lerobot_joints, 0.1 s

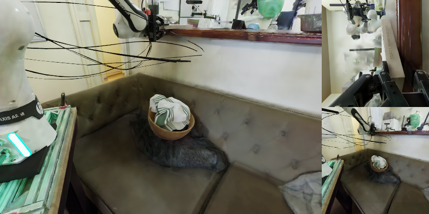R joints 63 39 -21 -90 -133 138 67, 669 555 346, 96 27 2, 1 3 -100, 30. Camera 254 -492 391, 29 82 -49, 94 -34 -1
{"j1.pos": 63.0, "j2.pos": 38.8, "j3.pos": -21.4, "j4.pos": -90.1, "j5.pos": -132.6, "j6.pos": 137.9, "j7.pos": 67.5, "grip.pos": 34}

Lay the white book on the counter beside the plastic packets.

{"j1.pos": 63.1, "j2.pos": 38.9, "j3.pos": -21.5, "j4.pos": -90.4, "j5.pos": -132.7, "j6.pos": 137.7, "j7.pos": 67.7, "grip.pos": 53}
